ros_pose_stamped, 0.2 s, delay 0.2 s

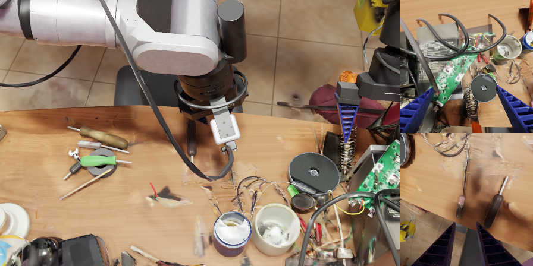R 215 84 82, -5 18 -98, 22 -96 -18, 36. L 337 336 197, 53 -8 -84, -15 -99 0, 103. Camera 650 36 753, -52 2 -86, 3 100 0
right_pose: {position: {x: 0.2146, y: 0.0835, z: 0.0819}, orientation: {x: -0.989, y: -0.112, z: 0.017, w: 0.091}}
right_gripper: {position: 0.0364}
left_pose: {position: {x: 0.3374, y: 0.3364, z: 0.1971}, orientation: {x: 0.957, y: -0.072, z: 0.281, w: 0.022}}
left_gripper: {position: 0.1034}

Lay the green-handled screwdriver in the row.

right_pose: {position: {x: 0.2277, y: 0.0257, z: 0.0893}, orientation: {x: -0.962, y: -0.265, z: 0.003, w: 0.070}}
right_gripper: {position: 0.0385}
left_pose: {position: {x: 0.3375, y: 0.3364, z: 0.1971}, orientation: {x: 0.957, y: -0.073, z: 0.281, w: 0.022}}
